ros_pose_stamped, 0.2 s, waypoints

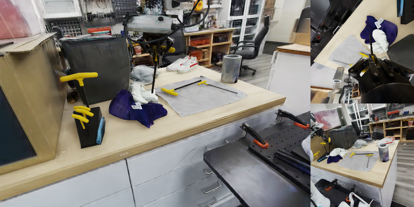R 461 313 233, 29 -15 -95, 65 75 8, 12. Camera -104 561 374, 82 -33 -47, -40 -91 -6
pose: {position: {x: 0.4605, y: 0.3128, z: 0.2331}, orientation: {x: 0.350, y: 0.922, z: -0.018, w: 0.163}}
gripper: {position: 0.0121}

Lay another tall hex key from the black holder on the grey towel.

pose: {position: {x: 0.4524, y: 0.2238, z: 0.2112}, orientation: {x: 0.415, y: 0.907, z: 0.048, w: 0.054}}
gripper: {position: 0.0002}
